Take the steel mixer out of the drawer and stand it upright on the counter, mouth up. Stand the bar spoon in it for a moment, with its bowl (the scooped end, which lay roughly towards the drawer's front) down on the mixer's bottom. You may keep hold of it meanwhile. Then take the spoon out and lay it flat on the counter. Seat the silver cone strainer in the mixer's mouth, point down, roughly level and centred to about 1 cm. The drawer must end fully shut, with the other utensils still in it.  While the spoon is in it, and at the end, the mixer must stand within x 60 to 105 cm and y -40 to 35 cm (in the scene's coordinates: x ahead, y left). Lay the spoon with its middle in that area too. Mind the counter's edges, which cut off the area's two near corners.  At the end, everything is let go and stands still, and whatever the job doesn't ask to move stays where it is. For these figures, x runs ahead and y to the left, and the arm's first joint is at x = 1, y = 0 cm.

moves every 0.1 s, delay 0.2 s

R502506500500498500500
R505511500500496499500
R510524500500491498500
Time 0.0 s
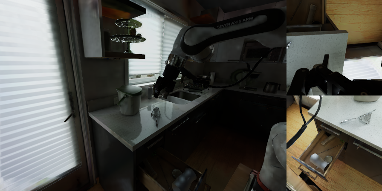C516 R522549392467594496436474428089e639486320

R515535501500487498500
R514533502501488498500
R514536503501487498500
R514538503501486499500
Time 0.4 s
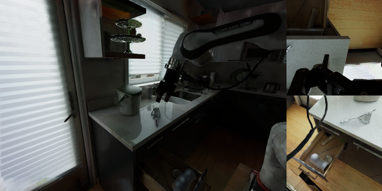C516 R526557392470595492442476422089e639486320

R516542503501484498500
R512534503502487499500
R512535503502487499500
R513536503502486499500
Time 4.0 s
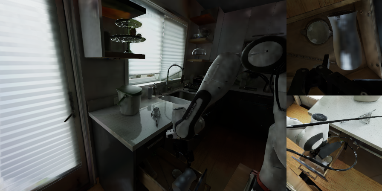C516 R568656392516597483548478415089e601494354

R510524508502490499500
R508520508501491499500
R506517508501492499500
R504514509501493500500
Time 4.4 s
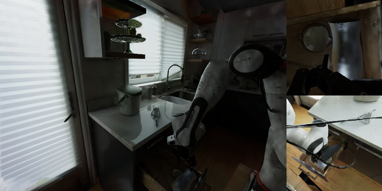C516 R572663392519597485555477420089e596498359

R502512510502494500500
R502511510502495500500
R502511510502495500500
R501511509502495500500
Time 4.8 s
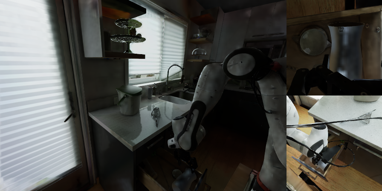C516 R573667392521597486558476422089e593500361

R500509509502496501500
R499506509501497501500
R498503509501497501500
R498502509
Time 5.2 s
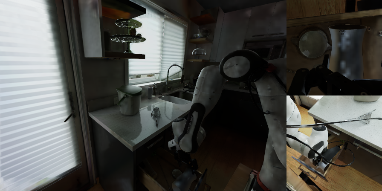C516 R574669392522597487560476424089e592502362

R498501508
R498501508
R499501507
R499501505
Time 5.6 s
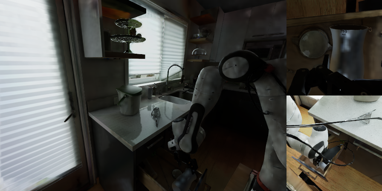C516 R574669393521597487561477424089e591502362

R500501503
hold
hold
hold
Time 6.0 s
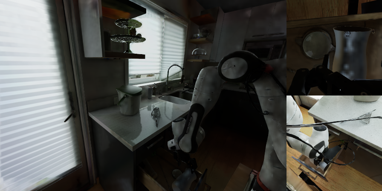C516 R574670394521597488562477425089e591503363

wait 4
R502506499
R505512498
R509525497
R512535495
R511539494
R509540493
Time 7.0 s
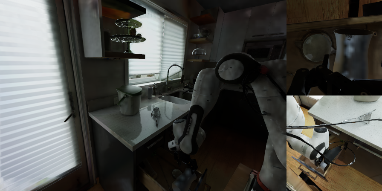C516 R576674394521597489562478425089e589506366

R505533495
R502526497
R499516498500500500460
R498508499500500500460
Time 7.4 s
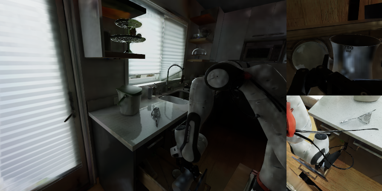C516 R579684393521597488562477425089e584513371

R497503499500500500460
R497501499500500500460
R497500499500500500460
R497500499500500500460
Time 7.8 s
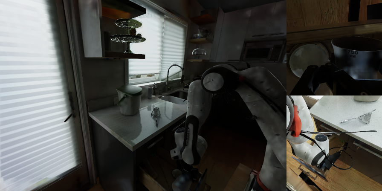C516 R579686393522597488562477425069e583515372

R497500499500501500460
R498500499
hold
hold
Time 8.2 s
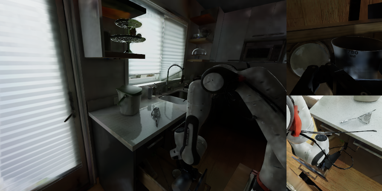C516 R579686393521597489562477425069e583515372

hold
R499493499
R497487499
R493471501502500499490
R489454502504499498490
R485433502507497496490
R484417501510495494490
R490431496508496495490
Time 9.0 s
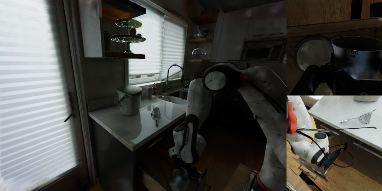C516 R575680395522597492563479425069e584511366

R490428493510496494490
R492426494512495493490
R491420498515494491490
R486414498517494491490
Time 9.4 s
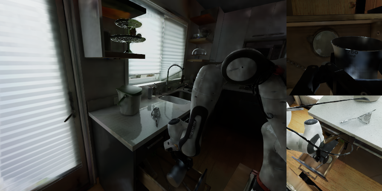C516 R569662396529596505567484427069e590499352

R483411499518494492490
R482410502519493492490
R478413507519493492490
R475416509520493491490
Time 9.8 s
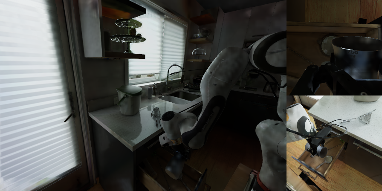C516 R562639396537590524571490431069e603491342

R467422512521492490490
R460427514522492489490
R453431516523491489490
R449434518524491488490
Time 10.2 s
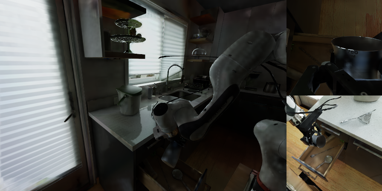C516 R552617398541580544577496436069e611487338

R446437520525492488490
R444439522525492487490
R442443524525492487490
R440445525525493487490
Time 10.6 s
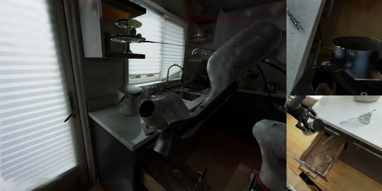C516 R537599402541564564583501445069e605489335

R444455526523494487490
R448464527521495488490
R452471527519495488490
R467478521514497491490
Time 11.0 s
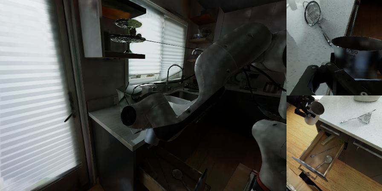C516 R521587408540545580588505453069e594493333

R467480521514497491490
R465480523514497491490
R460479527516496491490
R467482523513497492490
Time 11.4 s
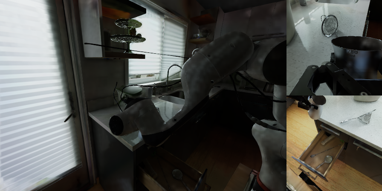C516 R510584414538533586591504458069e583499332

R466483525514497492490
R464482527515497491490
R460479530516497491490
R468481525513498492490
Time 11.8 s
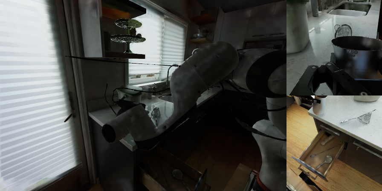C516 R500583419535521591593503464069e575506332

R467486525514498493490
R467489523514498493490
R470490521513499493490
R476496518511500494490
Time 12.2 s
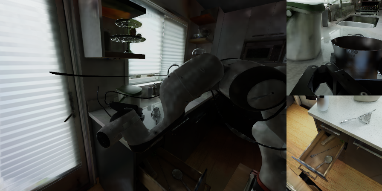C516 R490582426531509595595502469069e568514332

R482500514510500495490
R487498511508501496490
R492496508507501497490
R495499506505501498490
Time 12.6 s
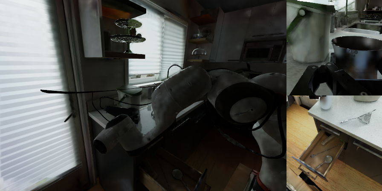C516 R485585429529502596596500471069e562521332

R497499505503501499490
R499501504503501499490
R499504504
R500505504
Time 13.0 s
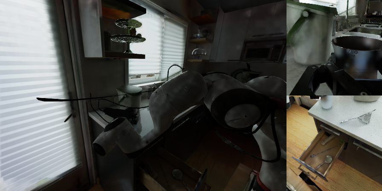C516 R483585430529499596596500471069e561524332

R500507504
R500510504
R501511504
R501513504
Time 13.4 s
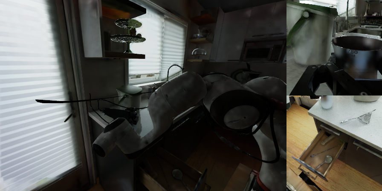C516 R483585430529498596596500471069e560524332

R501513504
R501513504
R501513504
R501513504
R501513504
R501513504
R501513504
R501513504
R500506502500501500520
R500500500500501500520
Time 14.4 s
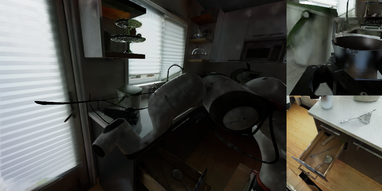C516 R483585430529497596596500471069e560525332

R498499494500501500520
R496498488500502501513
R492497474500503502500
R491497462501505503500
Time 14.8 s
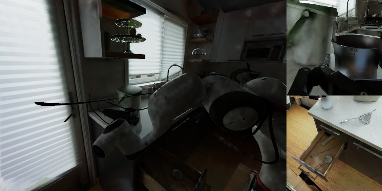C516 R482586429529498596596500471089e560525332

R493496465501505503500
R497500462502508505500
R501503461502511508500
R511508467502515513500
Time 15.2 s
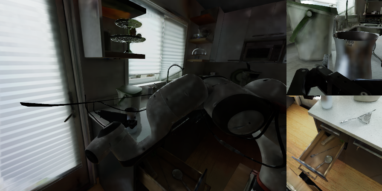C516 R479586419530499595595502470089e559527329

R517513472503518517500
R524517480503520519460
R528519485503521520460
R530520487503522521460
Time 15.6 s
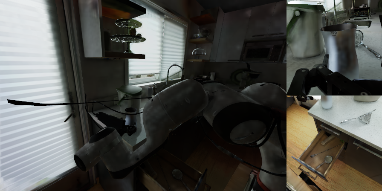C516 R483590409543504590589516457086e557531327

R530520488503522521460
R530520488503522522460
R530520487503522522460
R531520486502522521469
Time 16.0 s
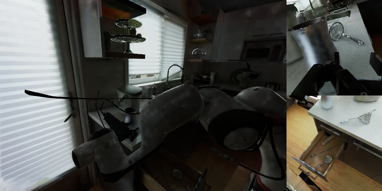C516 R492597406558513581574534442048e555535328

R531520485502522521478
R531519485502522521487
R532518484502522521500
R533516483501522521500
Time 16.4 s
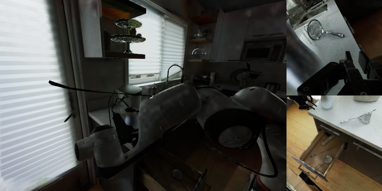C516 R500605403568525569553549430017e555535330

R535515483501522521500
R536515483501522522500
R536516483501521523500
R537517483501520523500
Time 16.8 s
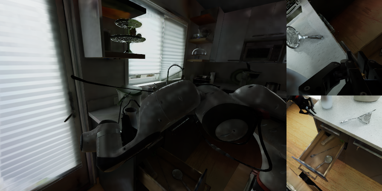C516 R507612399575538554526559423017e557531333

R538517482500520523500
R539518482500520522500
R540518481500520522500
R540521484500520523500
